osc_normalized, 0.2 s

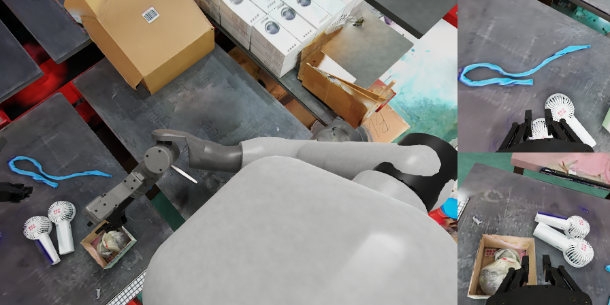R 360 219 87, 7 89 -46, 96 7 29, 19. L 536 287 125, 17 -29 -94, -87 -50 0, 18. Camera 95 23 816, 24 -22 -95, -68 -74 0

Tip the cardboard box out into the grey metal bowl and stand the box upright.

[0.016, 0.068, -0.077, -0.059, 0.014, -0.014, 0.50, 0.000, 0.000, 0.000, 0.000, 0.000, 0.000, 0.47]
